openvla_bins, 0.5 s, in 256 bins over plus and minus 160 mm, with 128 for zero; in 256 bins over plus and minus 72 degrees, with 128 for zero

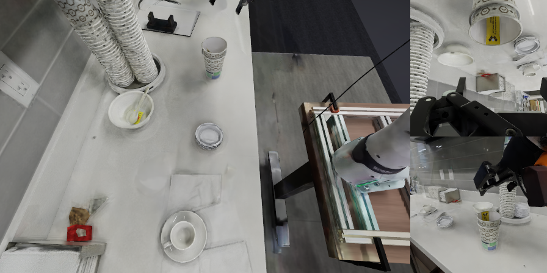R 57 -395 585, -43 86 28, 82 50 -27, 88. Camera 584, -1 -45 -89

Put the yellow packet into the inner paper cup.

done
